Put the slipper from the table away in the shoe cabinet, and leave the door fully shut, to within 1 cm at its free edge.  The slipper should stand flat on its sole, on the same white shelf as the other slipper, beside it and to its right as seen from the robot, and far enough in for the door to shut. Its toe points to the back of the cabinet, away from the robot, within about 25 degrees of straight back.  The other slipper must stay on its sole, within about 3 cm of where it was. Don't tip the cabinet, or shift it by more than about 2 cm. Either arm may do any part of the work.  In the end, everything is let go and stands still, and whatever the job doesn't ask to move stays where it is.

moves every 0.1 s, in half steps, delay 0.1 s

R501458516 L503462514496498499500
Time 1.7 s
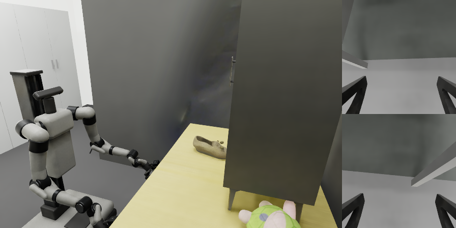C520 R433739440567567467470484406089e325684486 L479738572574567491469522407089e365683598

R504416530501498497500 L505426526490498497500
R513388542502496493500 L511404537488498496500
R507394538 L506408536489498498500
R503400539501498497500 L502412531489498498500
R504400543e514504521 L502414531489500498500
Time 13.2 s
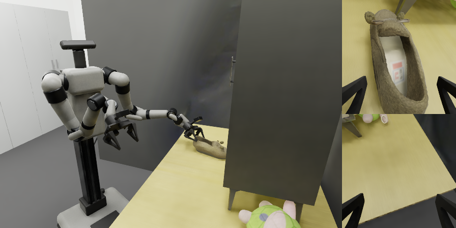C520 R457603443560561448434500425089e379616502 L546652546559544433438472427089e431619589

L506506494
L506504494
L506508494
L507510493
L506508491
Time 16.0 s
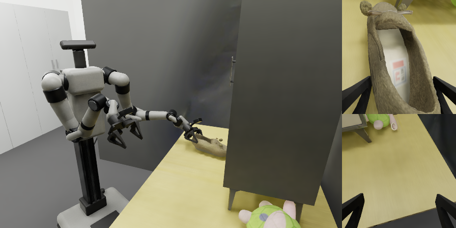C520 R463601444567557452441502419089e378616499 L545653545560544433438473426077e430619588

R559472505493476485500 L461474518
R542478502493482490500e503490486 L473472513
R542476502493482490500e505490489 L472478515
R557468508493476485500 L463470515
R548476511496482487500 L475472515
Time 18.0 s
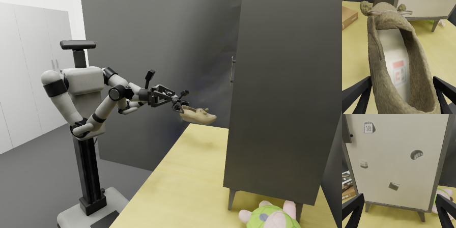C520 R503557472599499484484500401089e389606494 L527613572555536425428475435077e417616606

R523412575498502479500 L494436541497512497490
R521410573497502477500 L494434541497512497490
R512442545497502486500 L495460523499508496490
R505472515 L496486501
R501494496 L494500494
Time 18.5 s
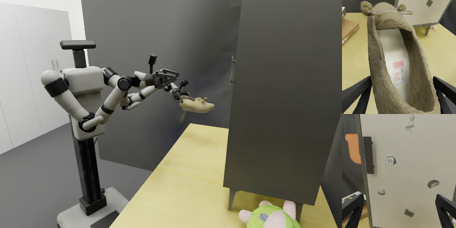C520 R508541488598485484484500401089e396601500 L526601581551534421423477440077e420611612

R501498496 L494500494
R500496497 L494498494
R500496497 L496498496
R500496497 L497498497
R501496499
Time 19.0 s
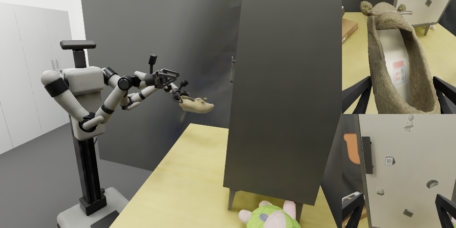C520 R508541488597485483483500401089e396601500 L526601581551534421423476441077e420611612

R500496500
R500496500
R500494500
R500494500
hold
hold
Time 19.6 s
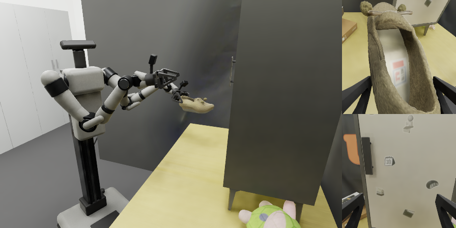C520 R508541487597485483483500402089e397601500 L526601581550533420423476441077e420611612

hold
B505503504
B510504508
B514506512
B517506513
B518506514
B519505514
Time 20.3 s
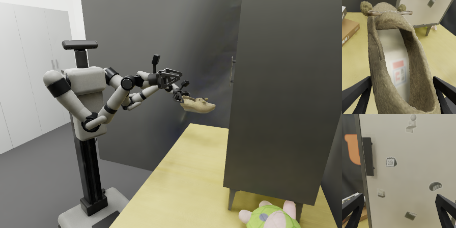C520 R512541488598484484484500401089e401601499 L528601582551533421424476440077e422611612

B519505514
B519505514
B518505515
B518505515
B518505515
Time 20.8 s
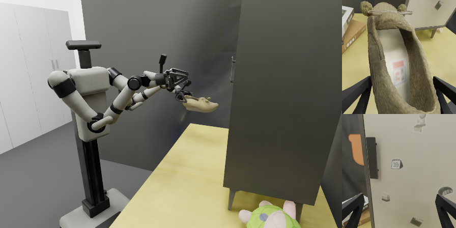C520 R520541491598484488488500401089e408601497 L533601585554533423426476437077e425611611

B518505514
B518505514
B518505514
B518505514
B518505514
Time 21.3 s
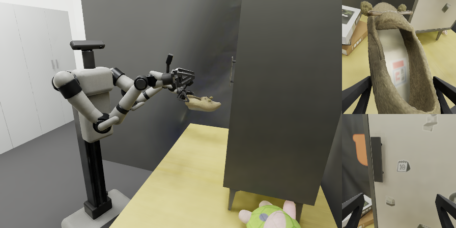C520 R527541493598484491491500400089e415601496 L536601588557533425428476435077e428611610

B518505514
B518505515
B519505515
B519504514
B519504514
